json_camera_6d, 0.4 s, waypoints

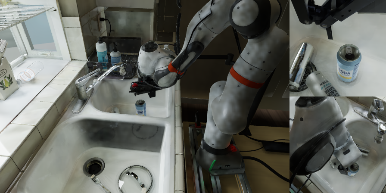R -12 -19 1105, -10 56 82, 94 -21 26, 88. Camera 657, 0 -80 -60
{"arm": {"position": [-0.012, -0.019, 1.105], "rotation": [-0.318, -0.799, 0.511, 0.942, -0.206, 0.263], "gripper": 0.088}}

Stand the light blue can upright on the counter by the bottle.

{"arm": {"position": [-0.022, -0.011, 1.131], "rotation": [-0.325, -0.785, 0.528, 0.942, -0.220, 0.252], "gripper": 0.087}}
